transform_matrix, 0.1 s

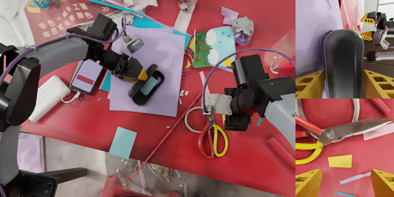R 335 -210 51, 4 2 -100, 99 15 4, 66. L 385 69 51, -21 -93 -32, -15 -29 94, 50. Camera 147 9 736, 25 4 -97, 21 -98 2
right matrix: -0.149 0.988 0.039 0.335 0.989 0.148 0.019 -0.210 0.013 0.041 -0.999 0.051; gripper: 0.066
left matrix: 0.966 -0.155 -0.207 0.385 -0.245 -0.290 -0.925 0.069 0.083 0.945 -0.318 0.051; gripper: 0.050

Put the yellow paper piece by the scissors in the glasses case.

right matrix: -0.148 0.989 0.008 0.325 0.989 0.148 0.000 -0.221 -0.001 0.008 -1.000 0.052; gripper: 0.065
left matrix: 0.966 -0.153 -0.207 0.385 -0.244 -0.289 -0.926 0.069 0.082 0.945 -0.316 0.051; gripper: 0.046
